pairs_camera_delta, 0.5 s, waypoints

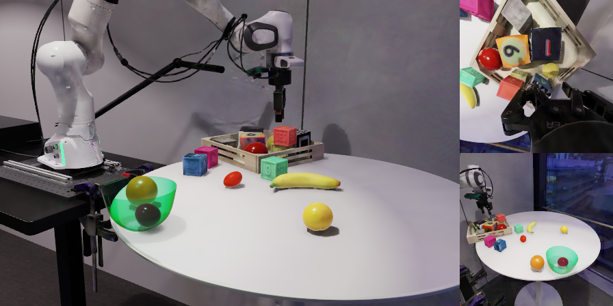R 168 -115 1486, 3 97 22, 21 -22 95, 68. Camera 375, 0 -97 -25

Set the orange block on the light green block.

position x=-1 y=-15 z=-70 rotation rx=+1.1 ry=-37.4 rz=-7.2 grip=+15
